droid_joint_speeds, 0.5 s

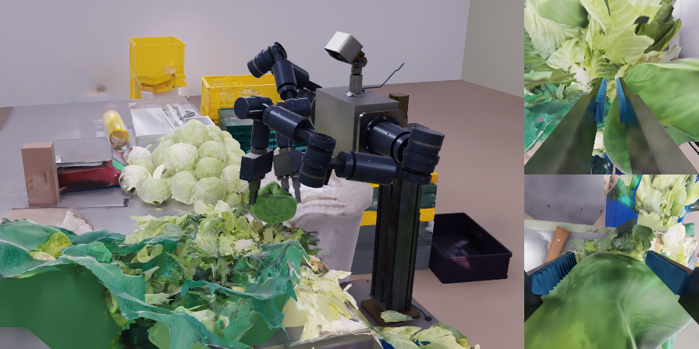R joints 29 114 143 81 140 -30 74, 259 78 156, 0 39 -92, -3 92 39, 85. L joints -13 96 -6 -59 89 -98 158, 415 115 190, 13 2 -99, -68 -73 -10, 12. Camera 953 1675 880, -32 -88 -34, -94 34 0

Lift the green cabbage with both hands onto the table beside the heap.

[-0.10, -0.08, 0.10, -0.08, -0.12, -0.26, -0.18, 0.07, -0.02, -0.01, -0.02, -0.05, 0.02, 0.03, -0.21, 0.84]
